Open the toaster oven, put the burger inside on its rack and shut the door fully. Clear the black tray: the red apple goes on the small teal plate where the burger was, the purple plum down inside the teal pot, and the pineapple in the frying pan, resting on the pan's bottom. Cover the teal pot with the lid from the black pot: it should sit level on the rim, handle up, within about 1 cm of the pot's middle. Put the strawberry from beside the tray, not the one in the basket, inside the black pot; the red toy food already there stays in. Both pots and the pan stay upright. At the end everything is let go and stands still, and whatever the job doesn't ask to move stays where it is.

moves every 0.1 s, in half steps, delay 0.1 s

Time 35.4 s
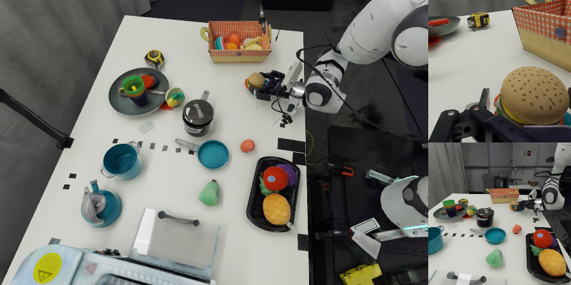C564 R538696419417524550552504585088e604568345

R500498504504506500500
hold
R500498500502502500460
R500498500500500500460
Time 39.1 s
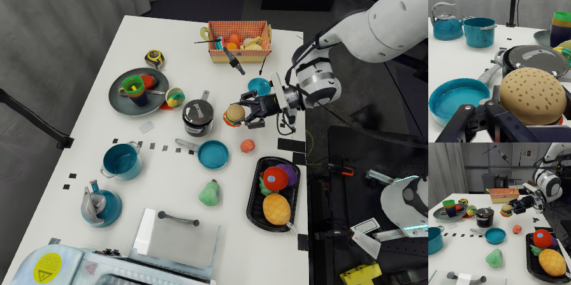C564 R513679362405527483482497598066e605553331

R466472403494468499490
R469474418496472498490
R467476416496472498490
R465478415496470496490
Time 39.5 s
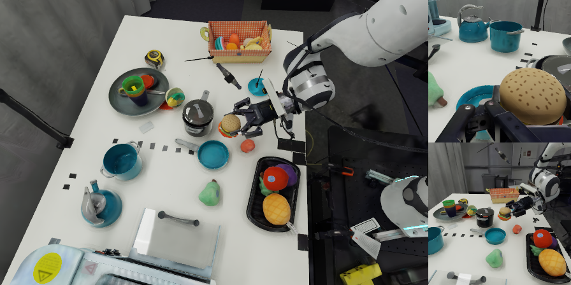C564 R508677350408527471469497595066e603553328

R460478409496468496490
R466480425496472496490
R463480423496472496490
R465482419498470494490
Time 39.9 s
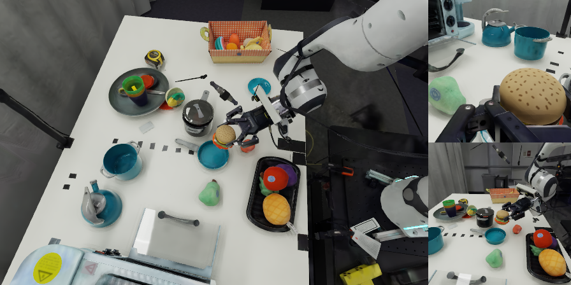C564 R504676338412526460457497590066e602553326

R460484411498468494490
R466486427498472494490
R464488425497472492490
R463492421497472492490
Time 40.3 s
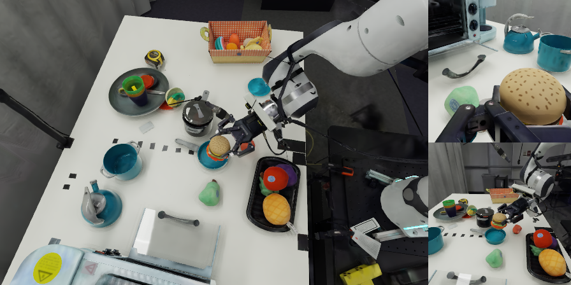C564 R499674326418526449446497584066e600553323

R461494413497468492490
R466496427499474492490
R464500425499472492490
R461502421499470492490
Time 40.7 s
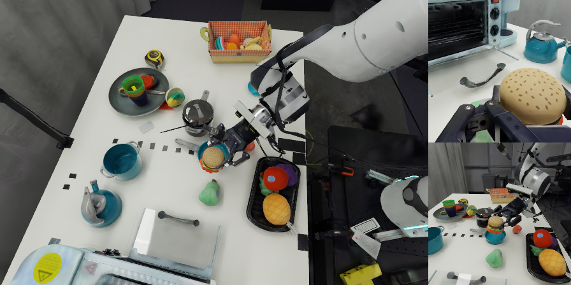C564 R495672315425527439436496577065e597553320

R459504413499468492490
R462506429497472492490
R460508425499472492490
R459508423499470492490
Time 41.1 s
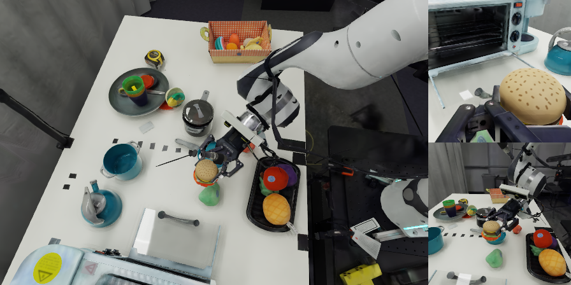C564 R490671303434527430427496568065e595554318

R457506415499468492490
R462506429499474492490
R462506425499472492490
R461506421499470492490
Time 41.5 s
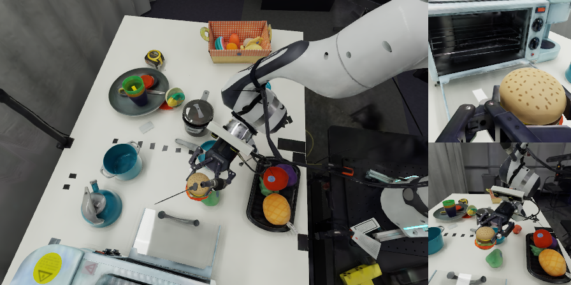C564 R485670292443528422419496558065e591557315

R459504413501468490490
R464504427499472492490
R461504423499472492490
R463506421499470492490
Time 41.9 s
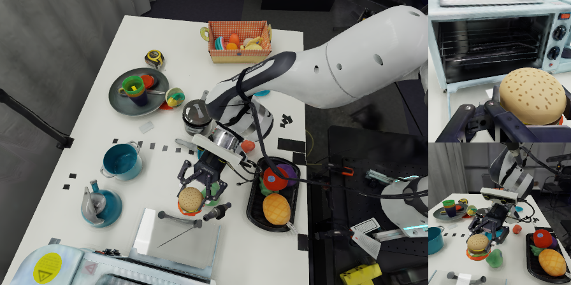C564 R480669281454529416412497547065e587560312

R461506415499468492490
R466504427499472492490
R468506432499474492490
R473506442499476492490
